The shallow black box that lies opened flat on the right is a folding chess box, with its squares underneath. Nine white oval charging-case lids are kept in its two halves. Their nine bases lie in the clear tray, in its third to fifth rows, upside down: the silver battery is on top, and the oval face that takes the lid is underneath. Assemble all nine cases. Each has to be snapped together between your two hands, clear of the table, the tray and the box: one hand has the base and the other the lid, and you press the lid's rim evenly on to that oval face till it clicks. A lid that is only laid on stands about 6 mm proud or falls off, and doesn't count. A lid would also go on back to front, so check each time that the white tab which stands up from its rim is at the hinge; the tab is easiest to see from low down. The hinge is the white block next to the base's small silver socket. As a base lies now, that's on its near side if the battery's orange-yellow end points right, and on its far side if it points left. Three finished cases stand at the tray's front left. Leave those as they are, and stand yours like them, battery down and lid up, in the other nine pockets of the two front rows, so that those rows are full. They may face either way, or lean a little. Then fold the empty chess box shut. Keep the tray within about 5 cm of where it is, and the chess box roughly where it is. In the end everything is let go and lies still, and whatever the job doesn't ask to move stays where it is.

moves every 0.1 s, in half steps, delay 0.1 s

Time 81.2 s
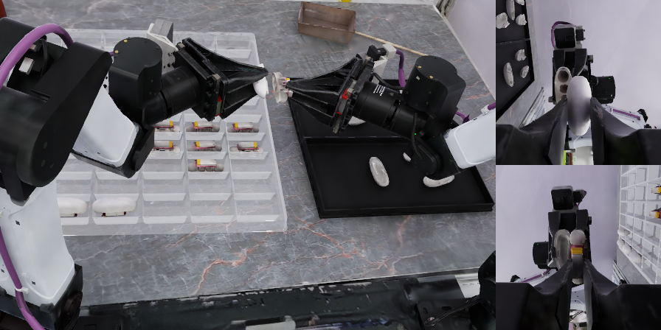C550 R536636397409504542503600495013 L525633397577499564499400499023

R491492502 L492530510489492504490
R490494500 L494534509489492502490
R489498502 L494536511489490502490
R488500499 L494538509489490502490
R488502499 L496540509489490502490
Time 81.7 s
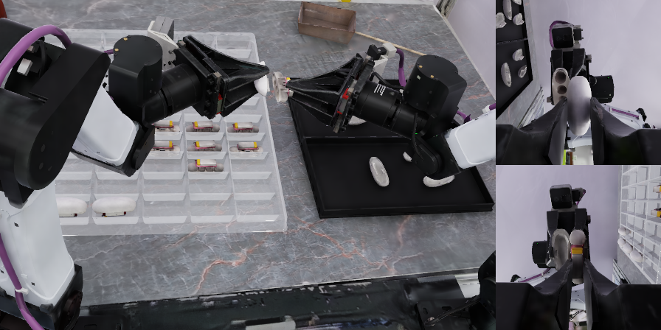C550 R536636396409504542503600496013 L526631397577498564499400498023

R489502502 L494542511489490504490
R491500502505502503490 L492544510489490504490
R493498503505502503490 L490542510489490504490
R493498503505502503490 L489542512489490504490
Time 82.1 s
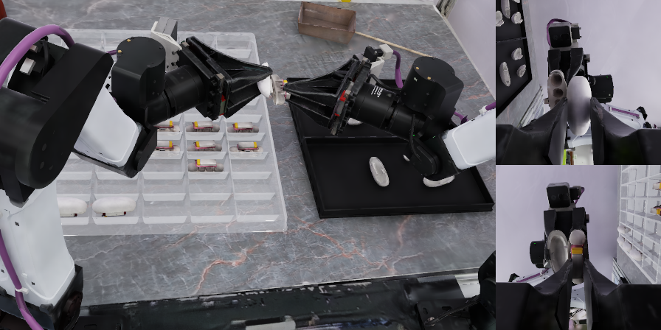C550 R535636395409504541503600495013 L527631397577497563499400497023

R495498505 L487542512489490504490
R495498505 L487542512489490504490
R495498505 L488538510489490504490
R495498503 L490528506491492502490
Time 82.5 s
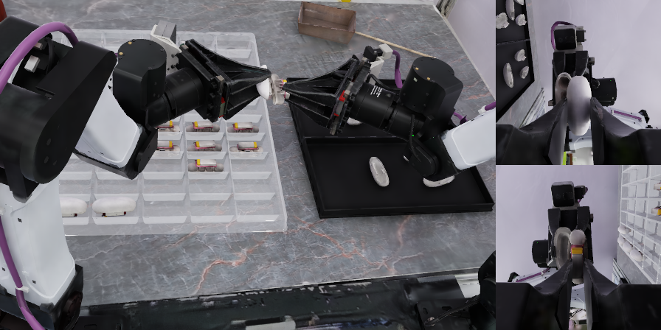C550 R534636396409504541503600496013 L526634398576499565500400500023

R497496503 L493514503496496501490
R500496502 L496506501
hold
hold
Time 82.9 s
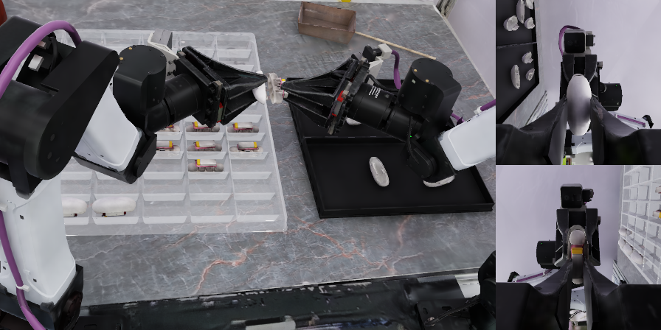C550 R534636396409502542501600498013 L526637398574502567500400502023

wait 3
R498502500 L502500498
L503500497
R496502499 L505500497
R497502497 L504500499
R493502494 L507500497
